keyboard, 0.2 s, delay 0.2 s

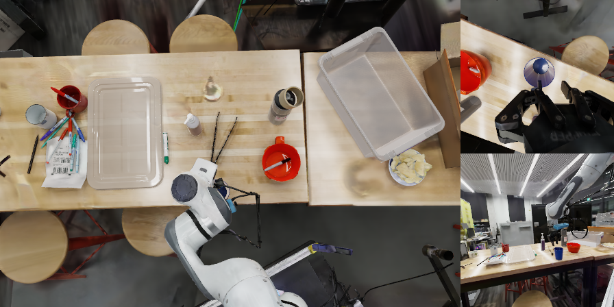R -79 1257 54, 11 99 2, -92 11 -38, 46. Camera 1401, 0 99 14, 100 0 0

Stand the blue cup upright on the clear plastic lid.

> f6 s3 x1
